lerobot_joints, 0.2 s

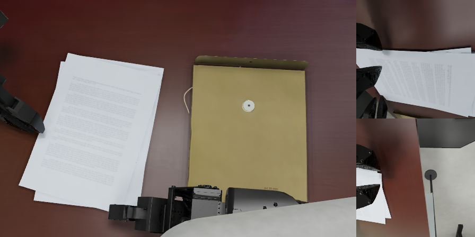R joints -33 -23 89 -109 62 -5 50, 159 177 27, -2 60 -80, -3 80 60, 25. L joints -50 54 -67 -63 34 78 -77, 303 370 36, -34 -56 -75, -7 -78 62, 28. Camera 145 63 875, 24 3 -97, 12 -99 0
{"right_j1.pos": -32.8, "right_j2.pos": -23.1, "right_j3.pos": 88.6, "right_j4.pos": -109.1, "right_j5.pos": 61.7, "right_j6.pos": -5.2, "right_j7.pos": 50.4, "right_grip.pos": 27, "left_j1.pos": -50.4, "left_j2.pos": 54.4, "left_j3.pos": -66.7, "left_j4.pos": -63.2, "left_j5.pos": 33.8, "left_j6.pos": 78.3, "left_j7.pos": -76.6, "left_grip.pos": 31}

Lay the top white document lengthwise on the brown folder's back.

{"right_j1.pos": -34.1, "right_j2.pos": -25.7, "right_j3.pos": 86.5, "right_j4.pos": -109.8, "right_j5.pos": 60.2, "right_j6.pos": -6.5, "right_j7.pos": 48.3, "right_grip.pos": 20, "left_j1.pos": -51.4, "left_j2.pos": 54.2, "left_j3.pos": -68.4, "left_j4.pos": -62.3, "left_j5.pos": 32.5, "left_j6.pos": 76.2, "left_j7.pos": -78.3, "left_grip.pos": 32}
